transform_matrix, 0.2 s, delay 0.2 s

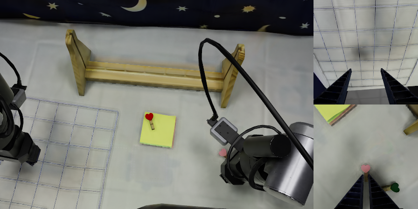R 314 -143 15, 22 26 -94, 77 -64 0, 13. L 263 320 89, -8 1 -100, -11 -99 0, 65. Camera 137 14 876, 33 2 -94, 7 -100 0
right matrix: 0.604 0.766 0.222 0.314 0.719 -0.643 0.263 -0.143 0.345 0.001 -0.939 0.015; gripper: 0.013
left matrix: 0.991 -0.108 -0.083 0.263 -0.108 -0.994 0.010 0.320 -0.084 -0.001 -0.996 0.089; gripper: 0.065

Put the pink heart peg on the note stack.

right matrix: 0.605 0.764 0.222 0.311 0.718 -0.645 0.262 -0.147 0.343 0.002 -0.939 0.028; gripper: 0.003
left matrix: 0.991 -0.107 -0.085 0.263 -0.107 -0.994 0.011 0.320 -0.085 -0.002 -0.996 0.089; gripper: 0.066
